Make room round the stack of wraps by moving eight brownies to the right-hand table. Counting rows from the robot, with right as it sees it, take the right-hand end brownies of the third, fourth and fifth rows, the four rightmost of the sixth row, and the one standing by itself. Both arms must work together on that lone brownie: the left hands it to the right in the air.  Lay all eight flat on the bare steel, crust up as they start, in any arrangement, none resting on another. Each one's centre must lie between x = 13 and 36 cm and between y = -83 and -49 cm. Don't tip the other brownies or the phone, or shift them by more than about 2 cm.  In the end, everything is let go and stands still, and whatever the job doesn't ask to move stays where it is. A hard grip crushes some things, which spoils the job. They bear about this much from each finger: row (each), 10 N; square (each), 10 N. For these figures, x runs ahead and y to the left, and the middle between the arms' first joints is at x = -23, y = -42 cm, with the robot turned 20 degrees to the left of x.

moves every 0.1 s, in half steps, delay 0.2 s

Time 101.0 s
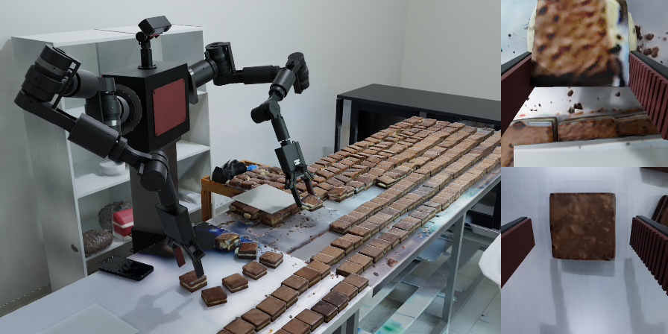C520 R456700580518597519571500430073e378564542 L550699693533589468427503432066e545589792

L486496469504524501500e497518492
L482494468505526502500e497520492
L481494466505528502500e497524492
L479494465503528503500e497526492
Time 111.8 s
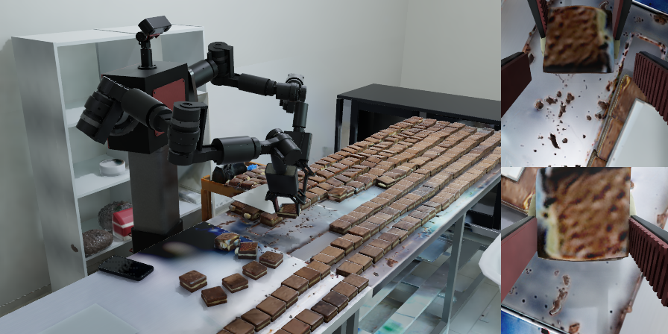C520 R530692660515586548596500470064e455603565 L532683670487588455404500528079e543608791

R490502502503498501500e494512496
R480504503506498504500e488524491
R469506503508498505500e480534486
R462506501510496505500e472544482
R459506494513494506500e465550479
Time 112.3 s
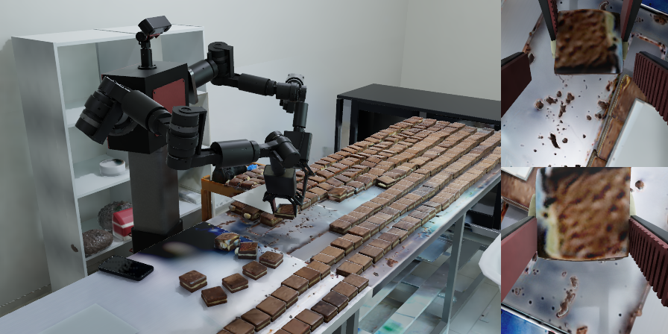C520 R527693661513585550596502472064e454607564 L532683670487588455404500528079e543608791

R457506486513494506500e457554475
R455504476512496504500e447556472
R453504464511496502500e437554468
R450506450511498500500e430550466
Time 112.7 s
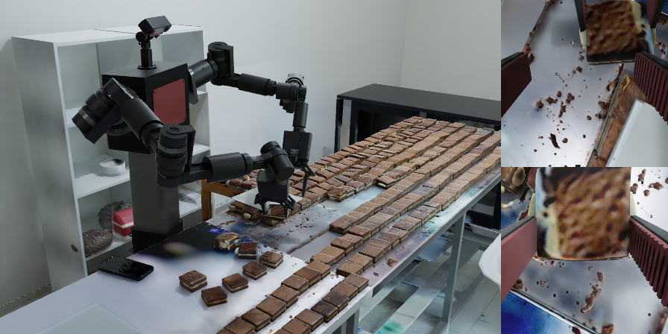C520 R518694660507581558597508477064e446617560 L532683670487588455404500528079e543608791

R446508439508498499500e422548467
R443510427504496499500e421542469
R441510421501494497500e419532470
R437510416498494494500e417524471
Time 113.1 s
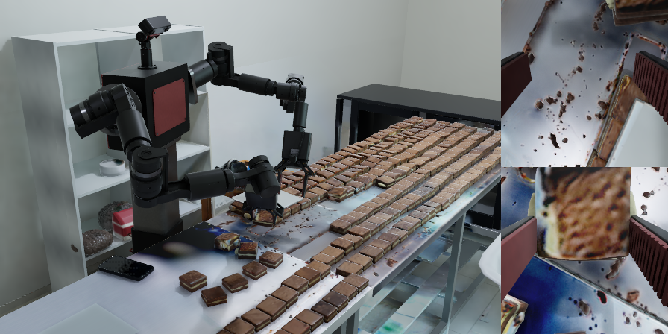C520 R506695647506577564598508482064e430627553 L532683670487588455404500528079e543608791

R432512414494494496500e415516471
R425516412490494497500e418510475
R429512415488492496500e423502477
R430512419489492498500e430496479
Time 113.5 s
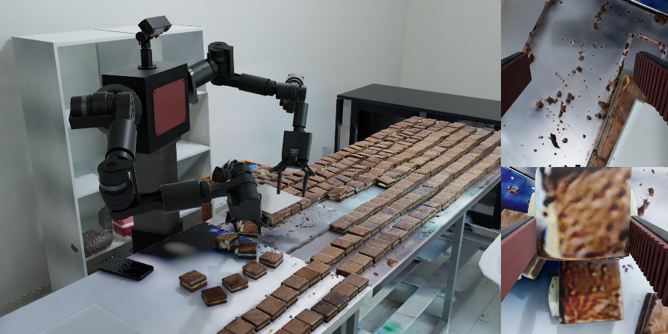C520 R495696632505578562599504486064e416631548 L532683670487588455404500528079e543608791

R432510429489492498500e438492482
R435508439487490498500e446490486
R442506447487490500500e457488488
R453504458492492501500e464488490
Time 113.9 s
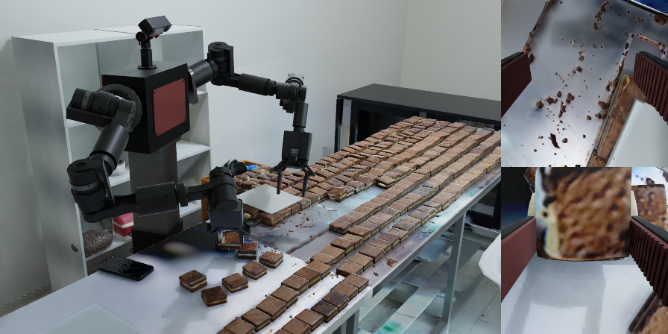C520 R479698615503584555600500494064e401631544 L532683670487588455404500528079e543608791

R463504469494494500500e472490493
R479502482e483494495
R491500493e493498498
hold
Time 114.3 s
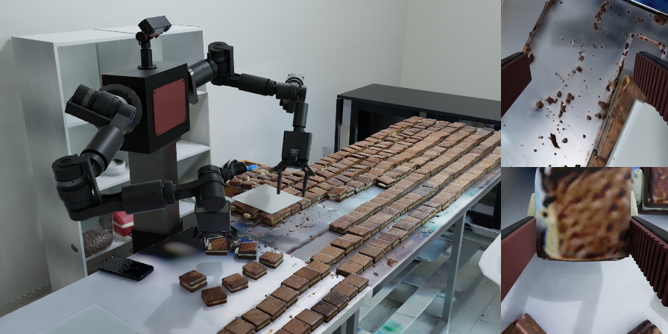C520 R472699609501586551600500499064e395629542 L532683670487588455404500528079e543608791

hold
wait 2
R500512500
R500524500
R498530501
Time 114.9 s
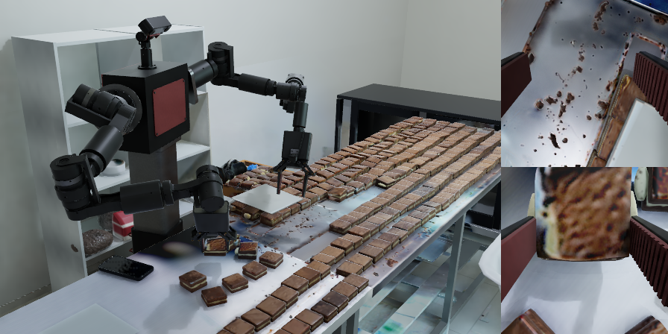C520 R471699608500586550600500499064e394629542 L532683670487588455404500528079e543608791

R501530502
R500528500
R500528500
R500528500
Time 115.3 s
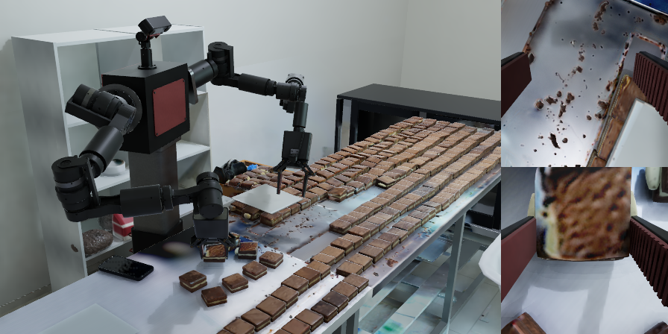C520 R471705608500587550600500500064e394630543 L532683670487588455404500528079e543608791

R500524500
R500514500
R501504502500500500516
R501500502500500500516
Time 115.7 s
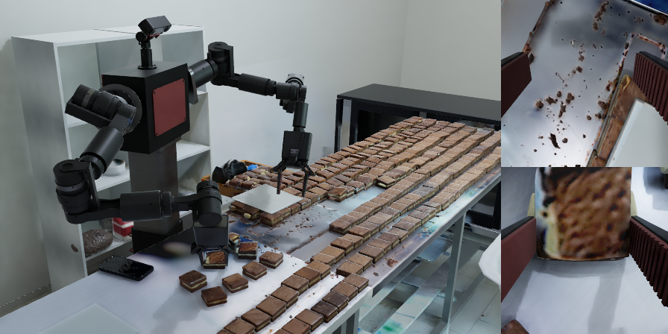C520 R471710608500587550600500500064e393632544 L532683670487588455404500528079e543608791

R500500500500500500513
hold
hold
hold
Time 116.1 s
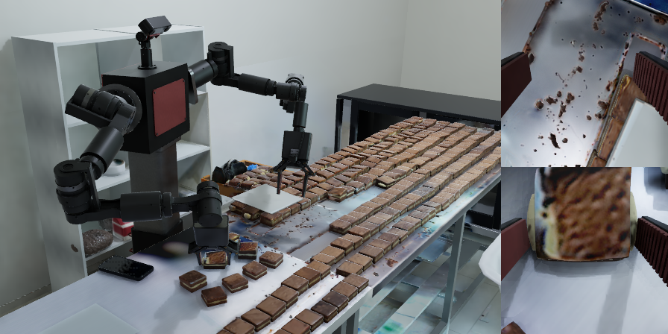C520 R471710608500587550600500500079e393632544 L532683670487588455404500528079e543608791

hold
R500488500
R500476500
R502470499
R500472500
R500472500
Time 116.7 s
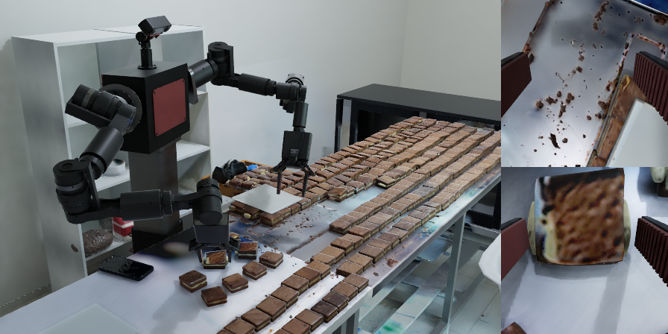C520 R471707609500586551600500499079e394631543 L532683670487588455404500528079e543608791

R499472498
R499470498
R500484500
R500496500
